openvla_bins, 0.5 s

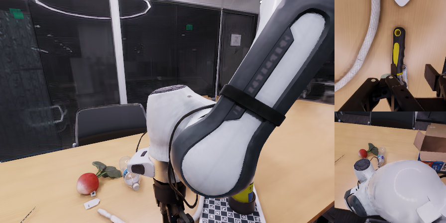R 12 288 399, 4 96 29, 49 23 -84, 47. Camera 501, -2 -96 -29

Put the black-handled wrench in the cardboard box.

127 148 133 128 128 128 135
